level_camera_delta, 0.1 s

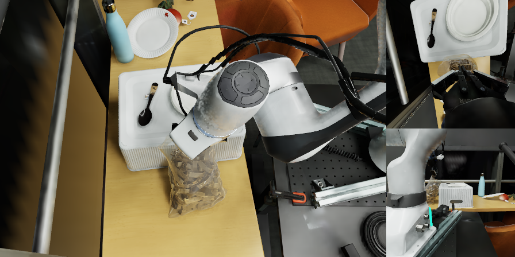R -4 649 298, -22 96 19, 98 22 0, 7. Camera 879, 0 89 46, 100 1 0

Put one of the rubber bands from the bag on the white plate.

R498465523494511492493
